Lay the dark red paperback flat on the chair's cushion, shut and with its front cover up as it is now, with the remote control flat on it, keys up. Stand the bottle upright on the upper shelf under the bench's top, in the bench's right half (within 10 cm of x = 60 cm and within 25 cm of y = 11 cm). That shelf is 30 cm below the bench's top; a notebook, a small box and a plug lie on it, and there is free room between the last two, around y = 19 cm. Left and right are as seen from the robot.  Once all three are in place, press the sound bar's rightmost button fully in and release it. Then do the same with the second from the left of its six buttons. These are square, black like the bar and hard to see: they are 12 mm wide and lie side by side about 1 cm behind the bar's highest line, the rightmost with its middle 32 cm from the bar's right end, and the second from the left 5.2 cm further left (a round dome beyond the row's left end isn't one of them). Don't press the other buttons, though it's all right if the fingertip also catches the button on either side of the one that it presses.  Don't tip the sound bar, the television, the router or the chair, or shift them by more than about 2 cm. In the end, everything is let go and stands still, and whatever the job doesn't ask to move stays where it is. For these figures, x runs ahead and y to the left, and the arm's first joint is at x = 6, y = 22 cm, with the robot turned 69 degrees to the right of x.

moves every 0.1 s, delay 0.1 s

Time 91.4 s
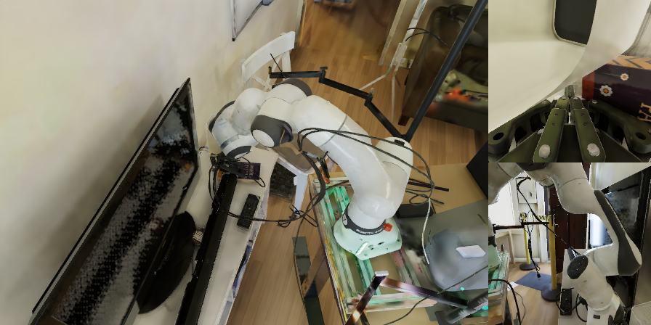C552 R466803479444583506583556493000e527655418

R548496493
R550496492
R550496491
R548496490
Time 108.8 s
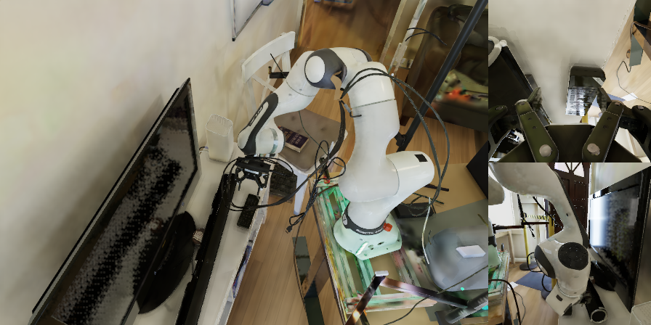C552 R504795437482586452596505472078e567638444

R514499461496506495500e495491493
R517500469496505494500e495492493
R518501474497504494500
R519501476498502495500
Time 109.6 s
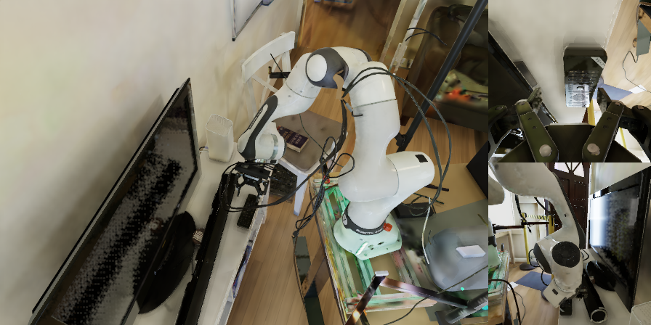C552 R505795430480584450594502467078e568637443

R508499491500500497500
R504499496
R502500500
R501501501
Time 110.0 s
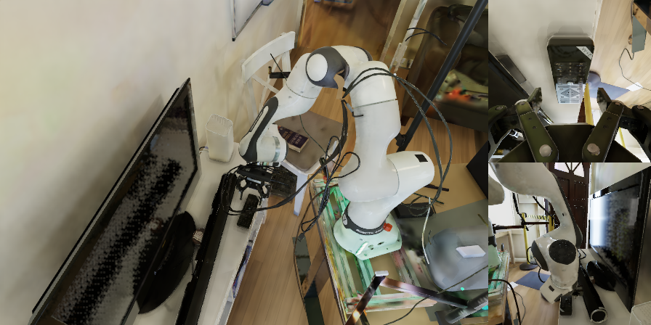C552 R507794427482585450594500467078e567635442

R500502502
R500502501
R500502501
R499502500
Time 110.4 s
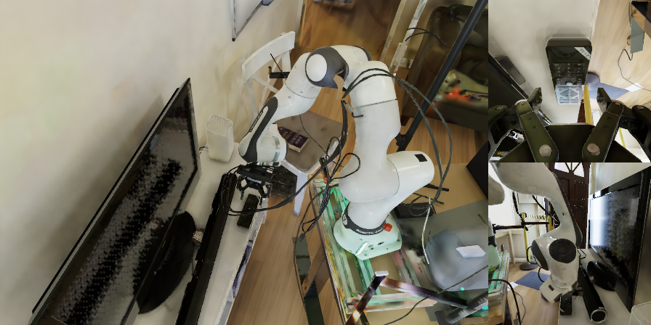C552 R507794427483585450594500467078e567635442

R498502500
R498501500
R498501500
R498501500
R498501500
R498501500
R498501500
R498502499
R499502499
R499501499
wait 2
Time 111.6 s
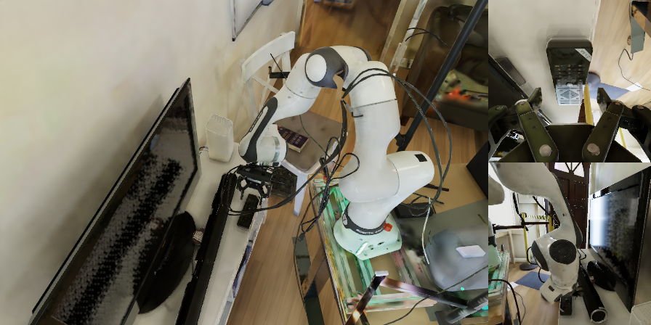C552 R507795427483585450594500467078e566636442

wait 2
R499507495
R497515490
R495523485
R494529484
R494528487
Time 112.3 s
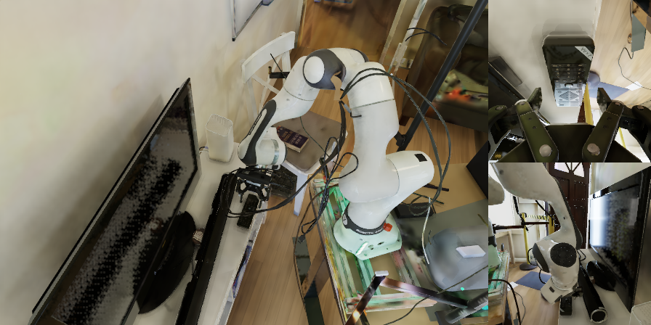C552 R506799423483584449594499467078e565640444

R495526490
R497518497
R499511502
R501506505
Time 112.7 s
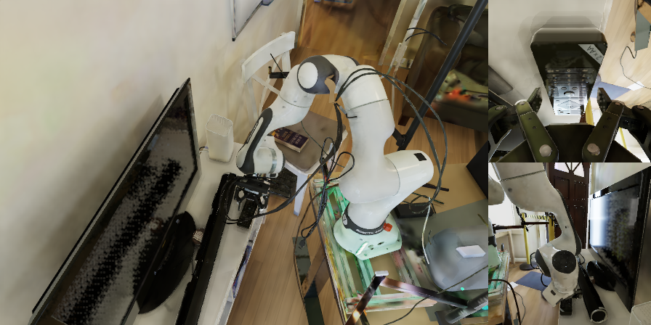C552 R504804420482584448594499467078e563645445

R502503506
R502502505
R502502503
R502501501
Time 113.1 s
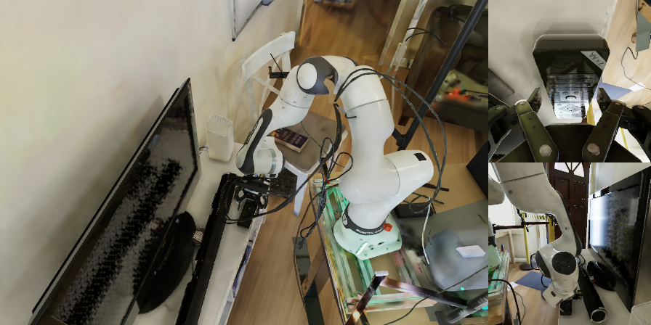C552 R504805421482584449594500466078e562645445

hold
hold
hold
hold
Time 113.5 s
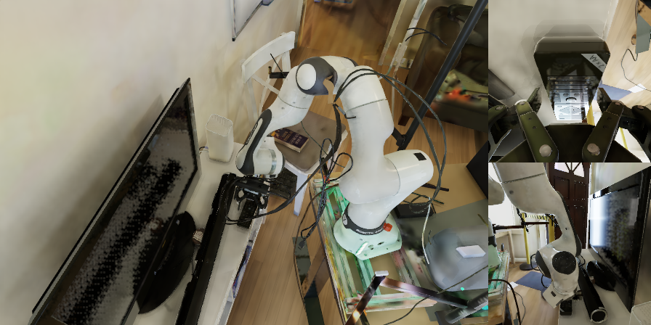C552 R505805421483585450594500467078e562646445

hold
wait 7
R500499501500499500460
R500499501500499500460
R500499501500500500460
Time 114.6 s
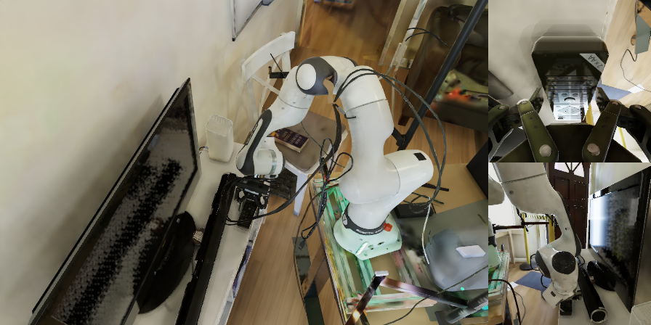C552 R505805421483585450594500467060e562645445

R500499501500500500460
R500499501500500500460
R500499500500500500460
R500499500500500500460
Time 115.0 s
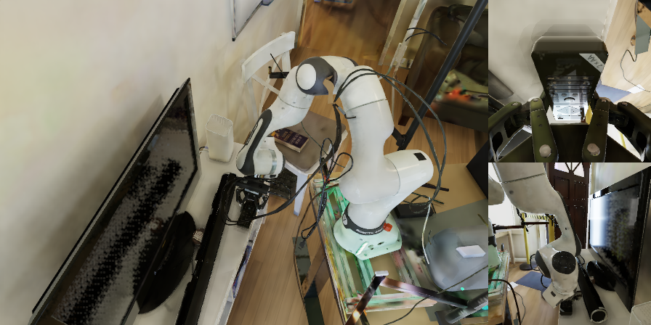C552 R505805421483585450594500467055e562645445

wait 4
R500487499
R499475498
R504458505499501499490
R509444511498503499490
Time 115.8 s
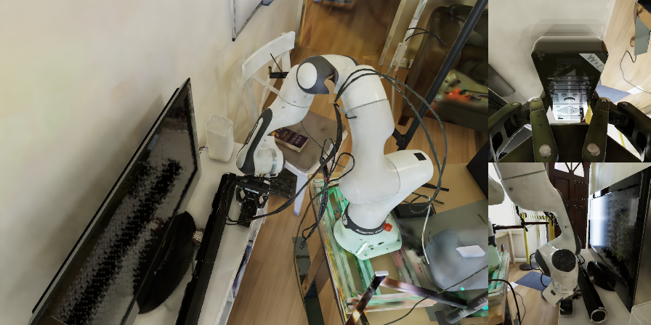C552 R505802422483586451595501469055e564641443

R523436526498508497490
R534432539497513496490
R545436548497517495490
R549440551497520496490
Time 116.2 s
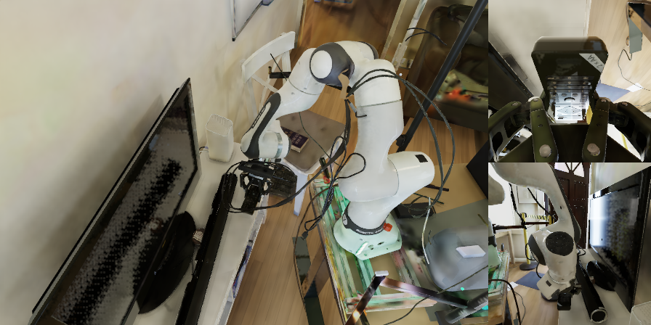C552 R513785434482586452592499462055e572627437

R551446551497522496490
R551451550497523497490e531461467
R552455549498525498490e526466467
R551456549498526499490
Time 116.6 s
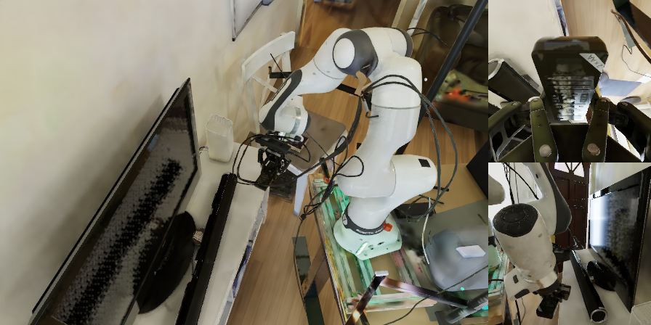C552 R532769454474587458580495440055e584614428

R552457548499527501490
R554458548499528502490
R557460547500530503490
R558462547500531504490
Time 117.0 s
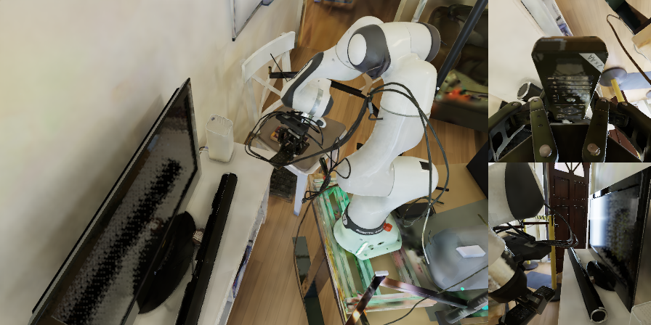C552 R548759468464587467563496422055e591608421

R560467546500533505490
R561471545501534505490
R562478546501537505490
R563483547501538505490
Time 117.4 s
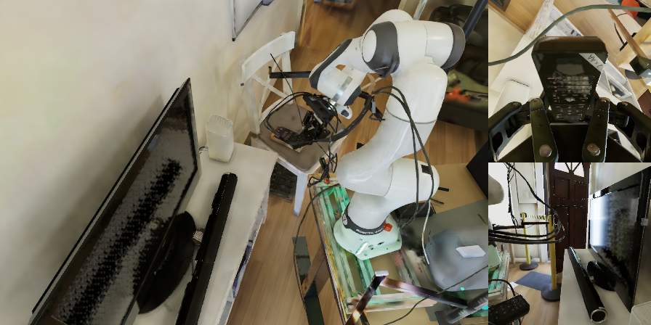C552 R570751482454587484533500406055e597604416

R564493549502541505490
R565502553502543504490
R556520552501543501490e513516526
R547536550500542499490e511524538
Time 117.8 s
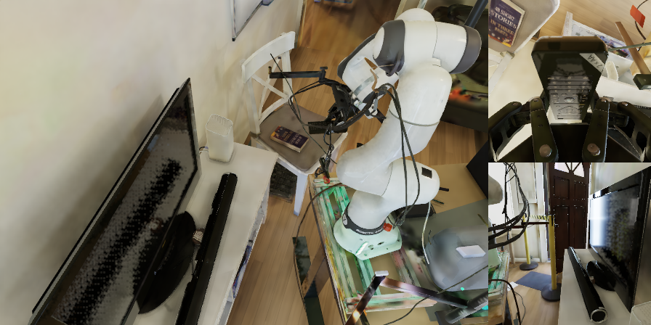C552 R592749494450586508493505400055e602605416

R525557543497537497490
R506573537495532496490
R489586532492527496490
R480594530491524496490
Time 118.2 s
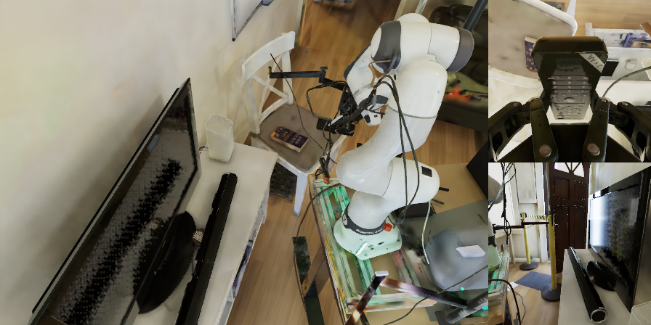C552 R598763503459588522461505408055e604612426

R477594537491525497490
R479593543492526498490
R479589553494526500490
R479587558496526501490e482590553
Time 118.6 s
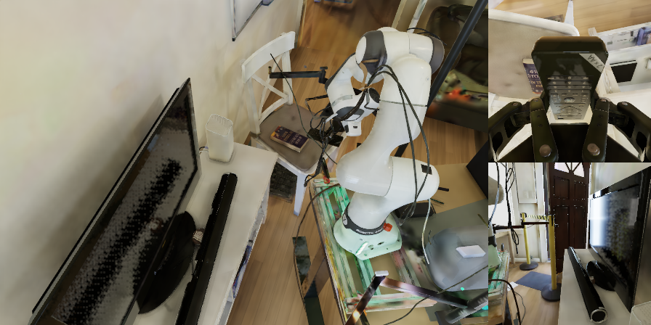C552 R592786511466592522443499418055e602630443

R474586561498520502490e479593546
R469585561500515502490
R467581564502509503490
R466577566504505504490
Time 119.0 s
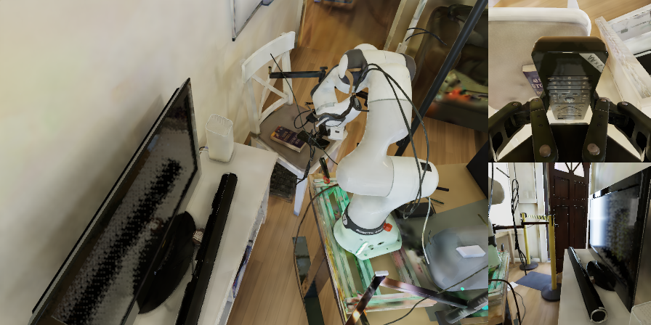C552 R582806526466591525434495425055e597651454

R468566569505501505490
R468558570506498506490
R470546566506497506490
R470539561506496505490
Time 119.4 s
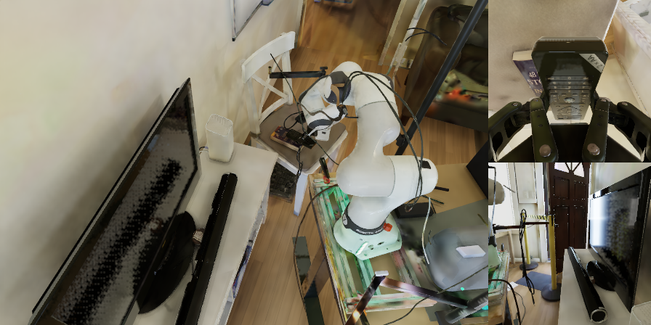C552 R572820544461588528437497422055e591672458

R474531550505497504490
R477526541505498503490
R482522530503499502490
R486520523
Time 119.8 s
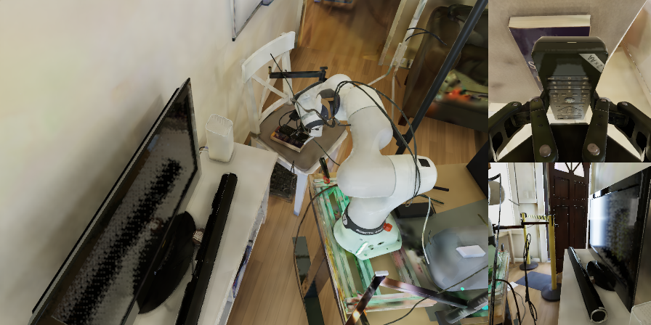C552 R565824556458586530442500419055e587686457

R491517515
R495515509
R497513505
R499512502
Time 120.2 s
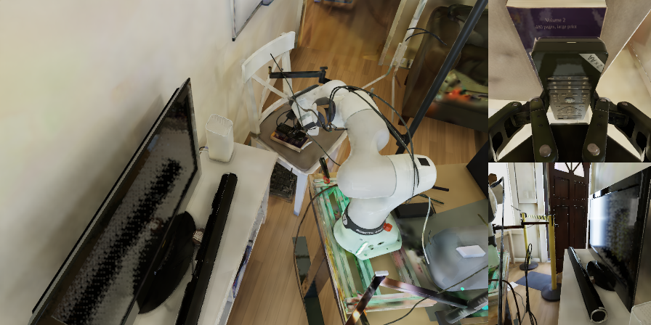C552 R563826559458585531442501418055e586691456

R499511501499502502490
R499511501499502502490
R499510501
R500506502
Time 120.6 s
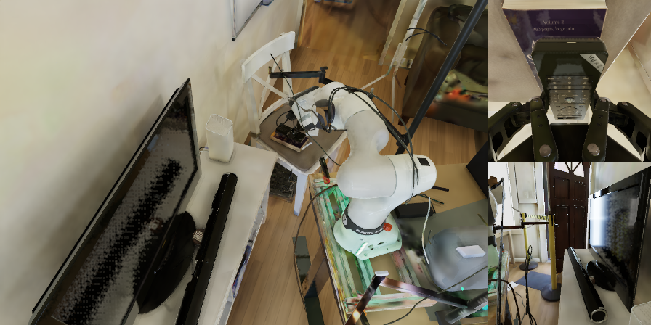C552 R563828559458585531441500419055e586694456

R500502503
R499499503
R499497503
R500497501
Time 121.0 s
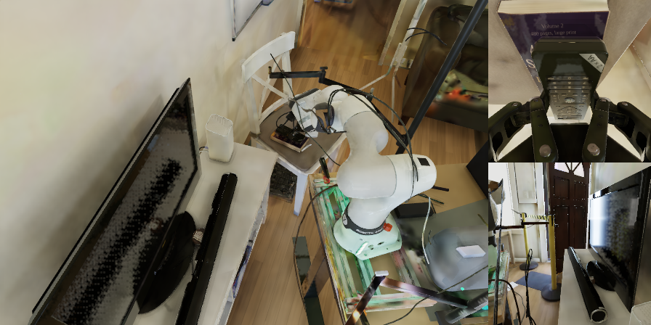C552 R563829560457585532441500420055e586696455

hold
R500500498
R500500498
R500500498
R500500498
R500500498
R500500498
R500500498
R500500498
R500500498
hold
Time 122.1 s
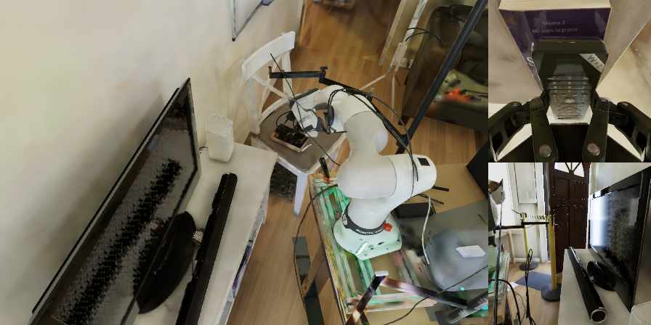C552 R563829560457585531441500419055e586696455

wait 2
R501498500
R501505500
R501513500
R500516500
R500518501
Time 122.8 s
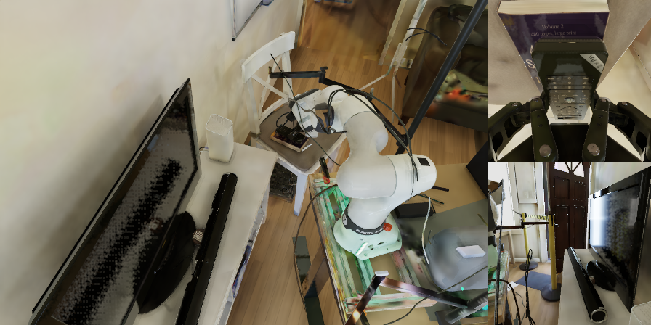C552 R563830558457585530441499419055e586697455

R499517504
R499515506
R498511507
R498508507
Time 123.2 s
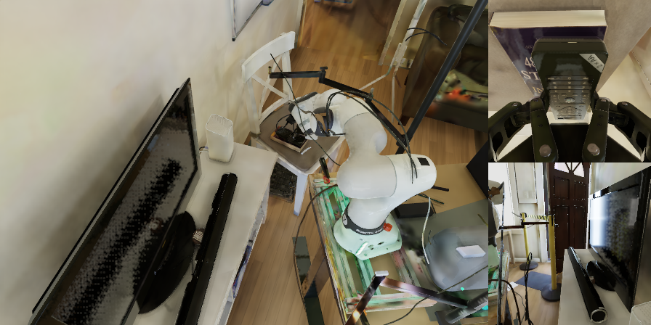C552 R563834558458586530441499419055e586700454

R498506507
R499504507
R499503507
R499502506
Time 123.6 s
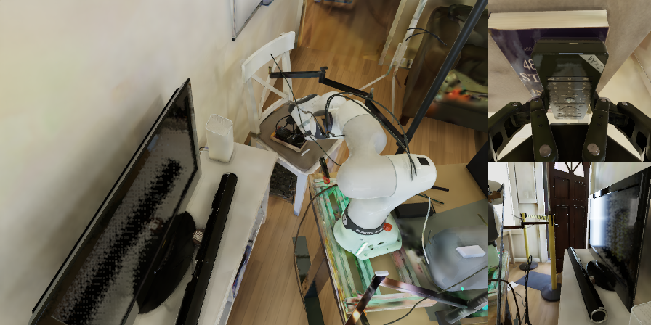C552 R563835558457585530441499419055e586703453

R500502504
R500502502
R501501501
hold
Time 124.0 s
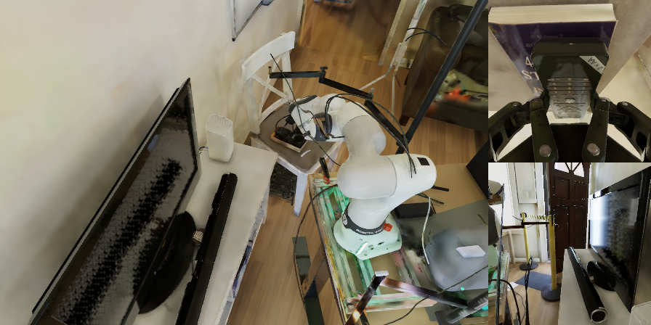C552 R563835560457585531441500419055e586705452

hold
R501501499
R501501499
R502501499500500499523
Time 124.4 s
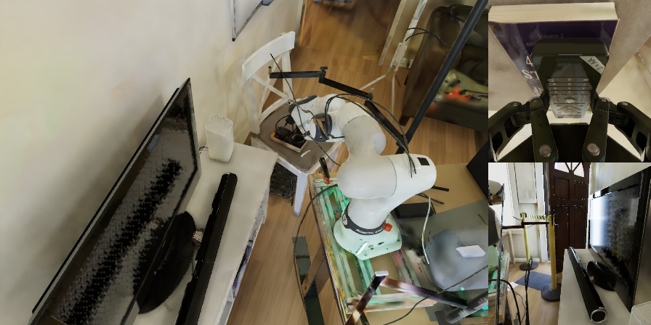C552 R563835560457585531441500419055e586705452

R502501498500500499523
R502501498499500499523
R501500499500500499515
R501498501500501499506
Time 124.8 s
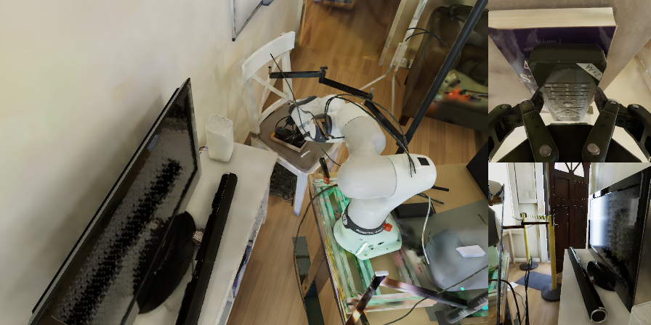C552 R563836559457585531441500419079e586705452

R500496502
R501497502
R501497502
R501498501
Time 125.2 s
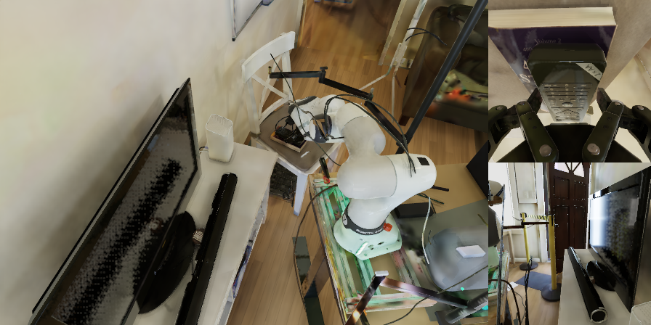C552 R563836559457585531441500419078e585706452

R501498500
hold
hold
R501492500
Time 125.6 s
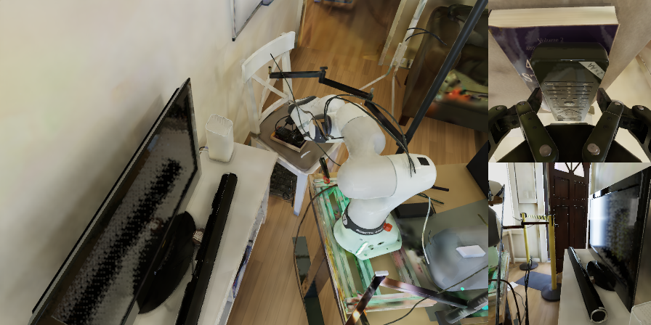C552 R563835560458585532440501420078e585705452

R502486500
R504475498500499501500
R505467495
R511466482498500501500
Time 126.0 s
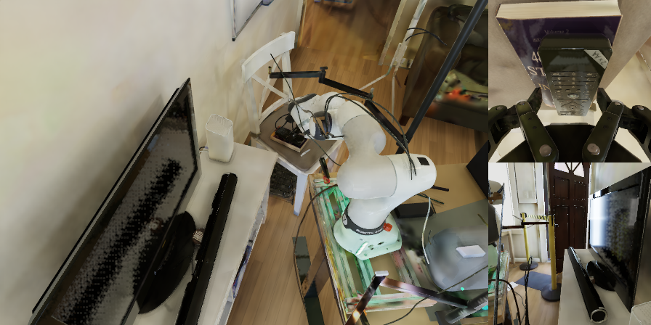C552 R564831561459586532440501420078e585699454

R515468470497500500500
R524476448494503499500
R530483430492505498500
R536480419491507497491
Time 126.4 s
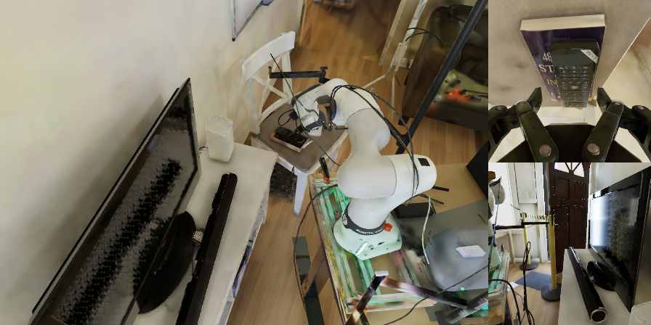C552 R572825554464588531435500424078e587685457

R538472414490507496491
R539455418491505496485
R539441423492503496492
R531426432495495497486
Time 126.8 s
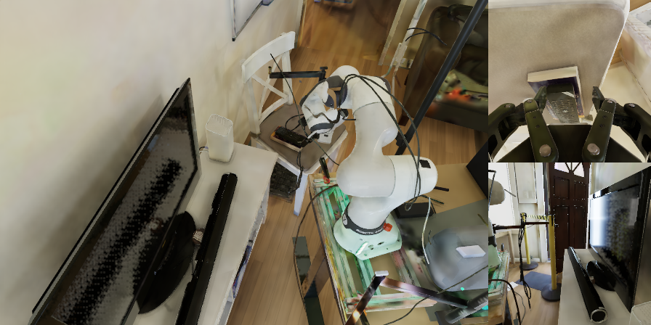C552 R586819533473593526428498431060e592666457

R524417439497487497492
R513410446499476498485
R504407450500466498491
R492405452501457499485
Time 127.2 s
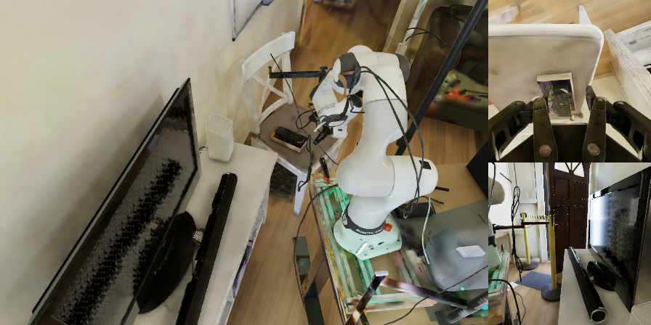C552 R594794521474595520444502417041e594639448

R485405452501452500492
R476409451501448499486
R471413450501445499492
R463424447500444498486
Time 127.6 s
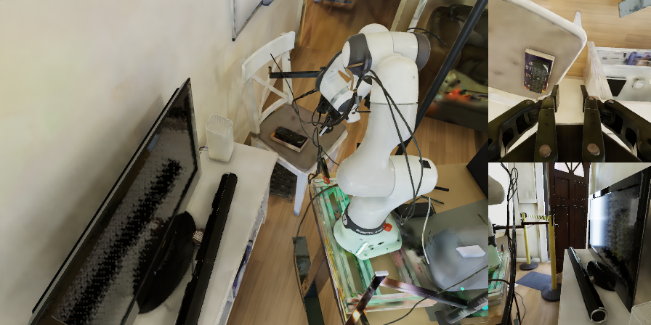C552 R590771513470595508484504401026e592621436

R457434444499444497492e484452441
R448451439497444496486e482463448
R440466435496445495491
R434481433496446494485
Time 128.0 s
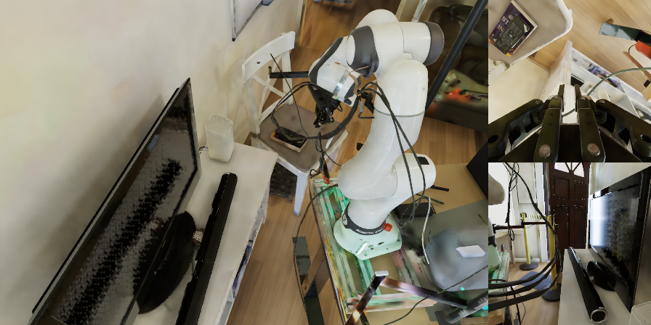C552 R572753498478597489543500410008e586608421

R433492433495447494491
R433500433496449495494
R434504435496451495500
R436507436496453496500
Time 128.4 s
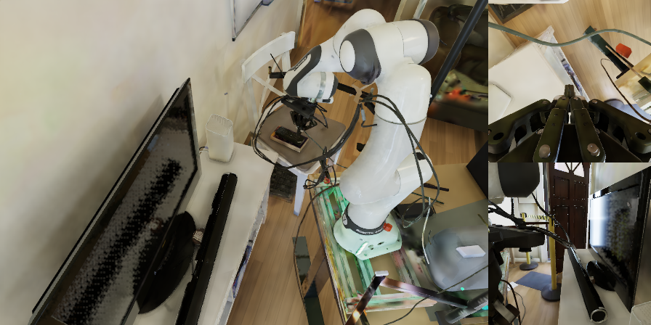C552 R553752482491598480577494436000e580605414

R437507437497454496500
R439508437498455497500
R440509438499455497500
R441510438500455499500
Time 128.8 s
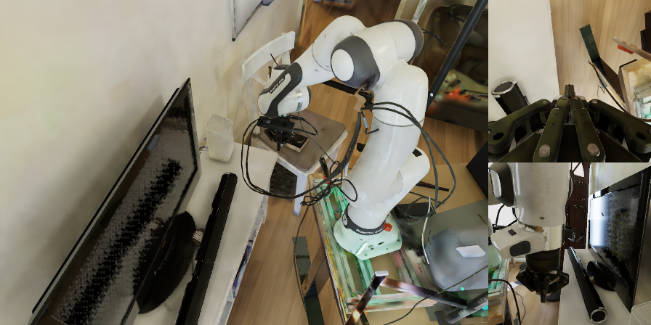C552 R532755463506597478596488475000e573605410

R441512439500456500500
R441514440501456501500
R441516440501457502500
R441517439501457503500e469509488
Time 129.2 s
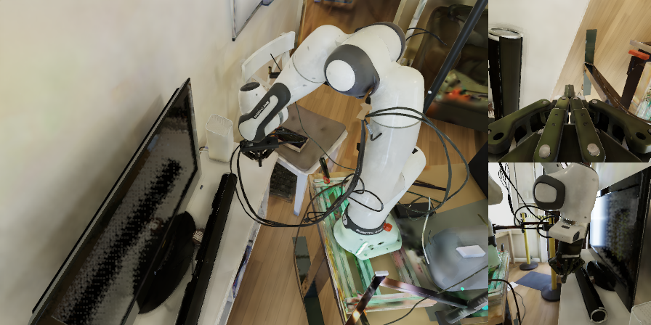C552 R512757445515598486598488516000e565605405

R441517438501457504500e468510487
R441516438502457505500
R441516439502457506500
R442517438501457507500
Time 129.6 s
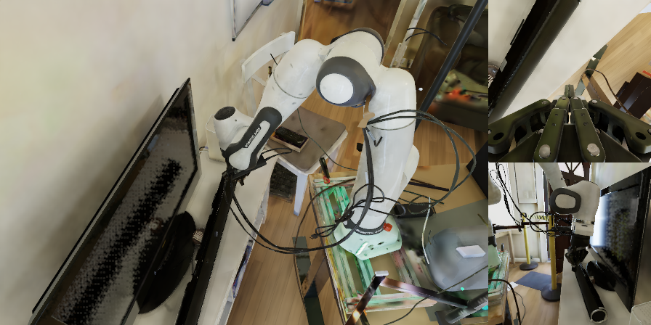C552 R492761422513599497582491557000e556608400

R441517437501457508500
R442520436500457508500
R442522435500457509500
R446527438500459509500
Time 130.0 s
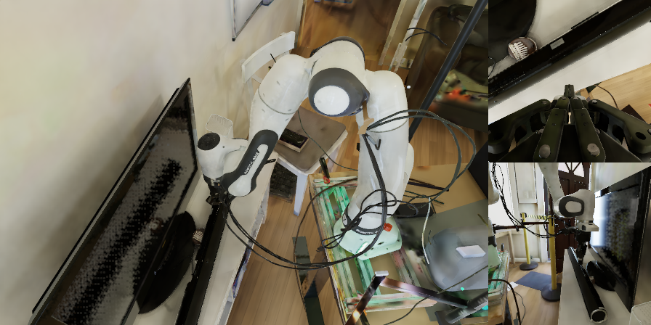C552 R477764404504600503557495582000e549611396

R450530442499461509500
R461536455499469507500
R469540467499475505500
R479541484499483503500
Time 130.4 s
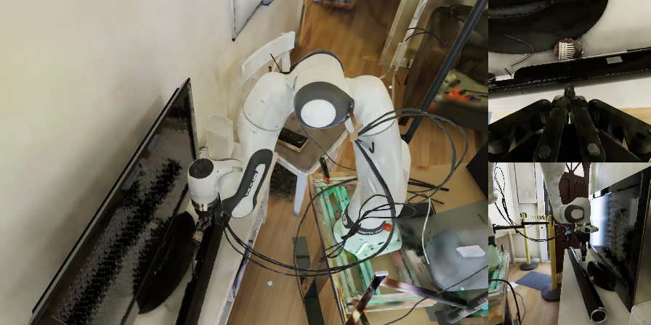C552 R465771388495600502530499595000e540618394

R486540495499489501500
R491534501500493500500e476526497
R493529503500494500500e480522496
R493519501500495500500
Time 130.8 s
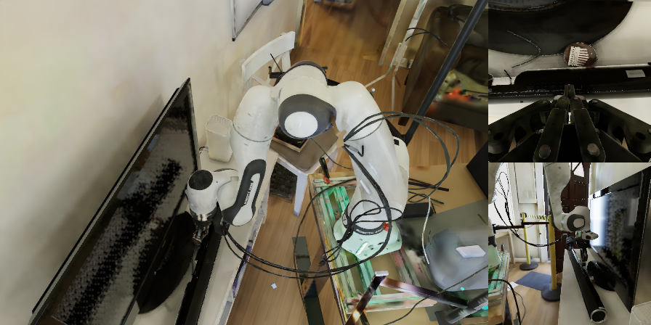C552 R464782387494600502525500597000e534624394

R493512499500495500500
R494507499500496500500
R494504499500496500500
R495504499500496500500
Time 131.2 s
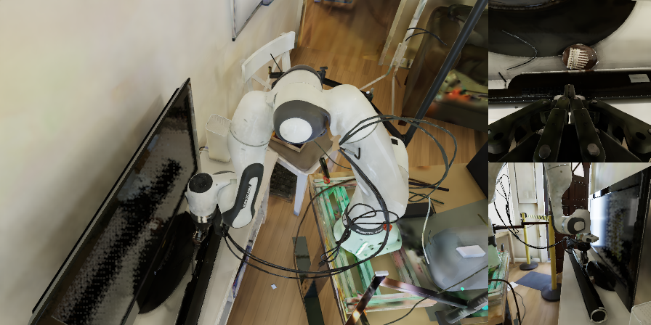C552 R463783387494600502525499597000e532626393

R496504499500496500500
R497504499499496500500
R498504499499497500500
R499503499
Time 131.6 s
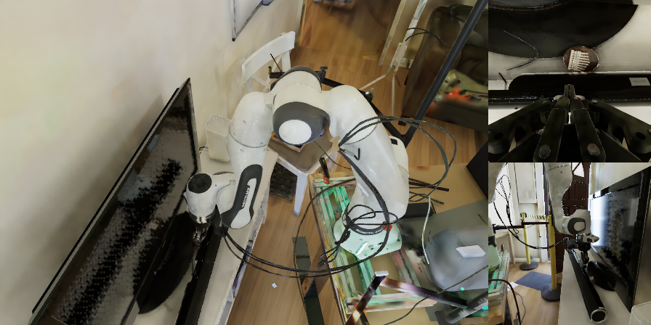C552 R462783387494600502522500597000e531627393

hold
hold
hold
hold
